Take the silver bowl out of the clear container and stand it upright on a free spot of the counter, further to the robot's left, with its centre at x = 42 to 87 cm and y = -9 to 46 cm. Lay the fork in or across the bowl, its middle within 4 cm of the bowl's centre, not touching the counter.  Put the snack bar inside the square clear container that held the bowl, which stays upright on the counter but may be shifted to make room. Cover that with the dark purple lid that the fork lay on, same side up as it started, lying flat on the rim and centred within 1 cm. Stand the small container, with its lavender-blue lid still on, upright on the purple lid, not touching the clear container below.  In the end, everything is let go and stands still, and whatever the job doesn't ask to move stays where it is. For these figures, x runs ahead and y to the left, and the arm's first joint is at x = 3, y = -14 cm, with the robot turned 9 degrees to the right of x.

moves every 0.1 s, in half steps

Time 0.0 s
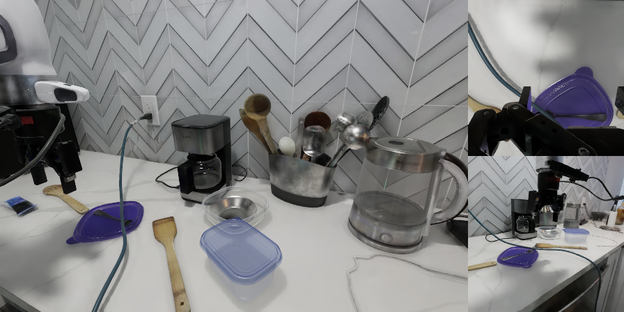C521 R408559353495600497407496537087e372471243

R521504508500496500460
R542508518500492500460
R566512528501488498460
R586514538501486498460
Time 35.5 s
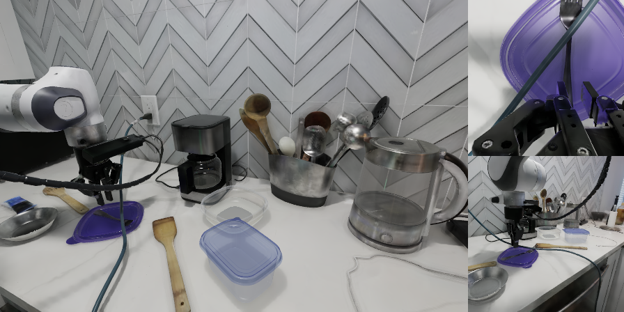C521 R407589390500600500455500411022e386474282

R496548503
R497542501
R498538499
R498532499
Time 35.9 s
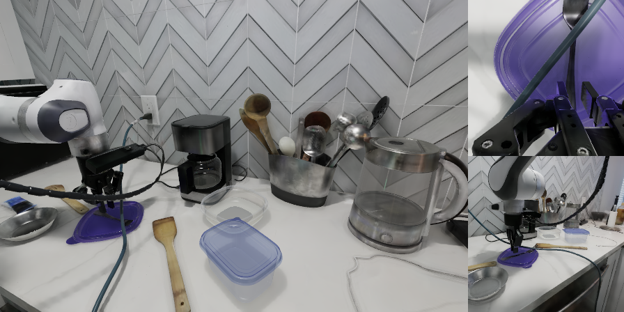C521 R407595390500600500456500410022e387476285

R500524500
R500520500
R501520498
R501518498
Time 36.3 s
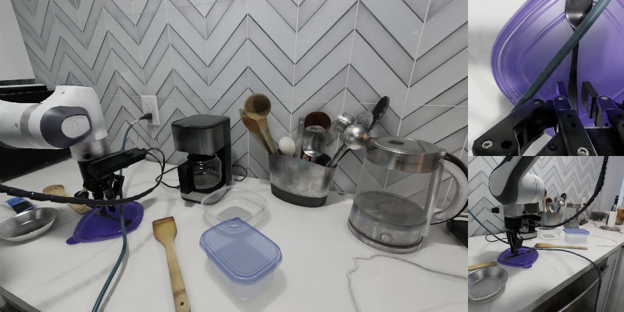C521 R407598390500600500456500410022e388476286

R499516497
R501514498
R501512498
R501512498
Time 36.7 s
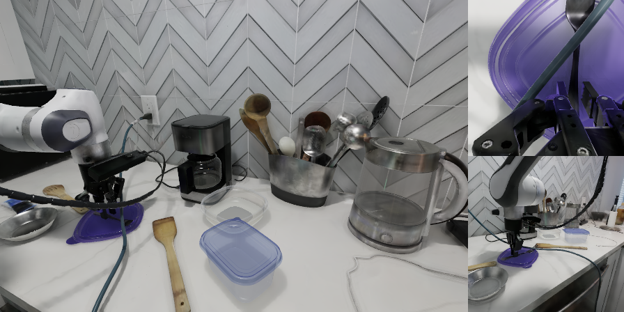C521 R407600390500600500456500410022e388476287

R501510498
R501508498
R501504498
hold
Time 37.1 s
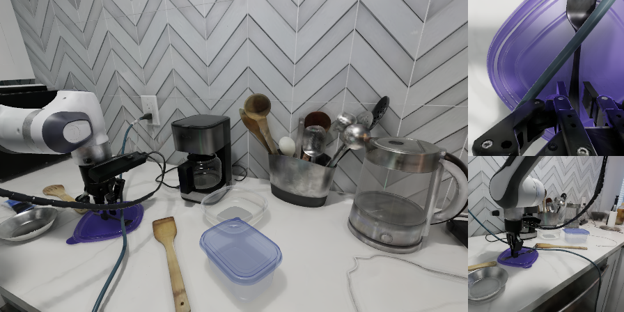C521 R407600390500600500456500410022e388477287

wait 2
R501504498
R501504498
R501504498501500498478
R499504497501500498478
R499504497500500500482
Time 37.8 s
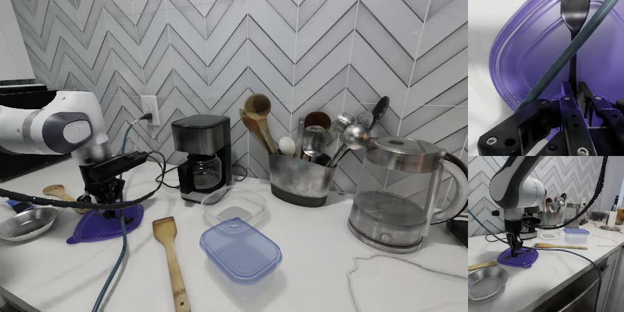C521 R407600391500600501456501410012e388477287

R498504495500500500488
R498504495500500500488
R498504495500500500488
R498504495
R498504495
R498504495
R498504495
R494494495505502512490
R491482496511506523490
R486472497516508535490
